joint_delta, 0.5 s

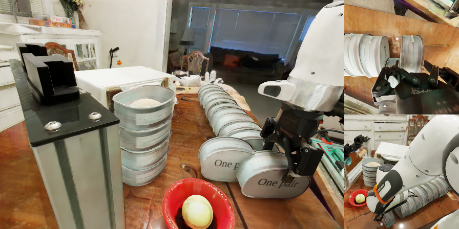R joints 27 -11 0 -168 1 158 2, 299 156 93, -1 1 -100, -42 91 1, 85. Camera 443 549 363, 29 -85 -44, -92 -37 10

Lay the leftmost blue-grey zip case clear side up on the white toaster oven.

R498486508491485498516431
